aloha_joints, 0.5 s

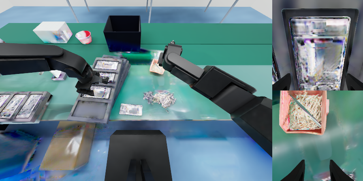R joints -48 22 61 -88 -33 -69 85, 636 -166 166, 39 -12 -91, -30 -95 -1, 34. L joints 83 -54 -110 105 59 -37 -60, 458 251 169, 0 0 -100, -100 9 0, 76. Torso joints 60. Base. Camera 217 23 573, 49 0 -87, 0 -100 0
[1.455, -0.945, -1.926, 1.834, 1.037, -0.652, -1.042, 0.76, -0.836, 0.384, 1.056, -1.532, -0.577, -1.210, 1.481, 0.34, 0.060, 0.000, 0.000, 0.000]

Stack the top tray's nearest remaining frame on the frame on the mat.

[1.432, -0.945, -1.926, 1.820, 1.013, -0.642, -1.022, 0.77, -0.836, 0.384, 1.056, -1.532, -0.577, -1.210, 1.481, 0.34, 0.060, 0.000, 0.000, 0.001]
